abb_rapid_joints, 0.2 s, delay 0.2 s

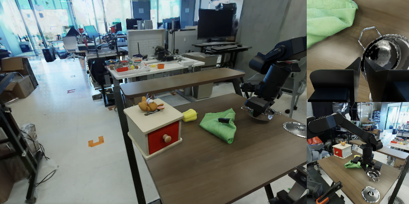R joints -11 154 125 -54 -4 -29, 520 -90 43, 13 5 -99, 31 -95 -1, 5. Camera 199 450 365, 84 -30 -46, -36 -93 -4
MoveAbsJ [-11.2,154.2,125.1,-54.2,-4.0,-29.0], vmax, fine, tool0;
g_MoveTo 4.9;

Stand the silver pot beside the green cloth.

MoveAbsJ [-11.0,155.9,124.4,-51.9,-3.5,-28.4], vmax, fine, tool0;
g_MoveTo 0.0;
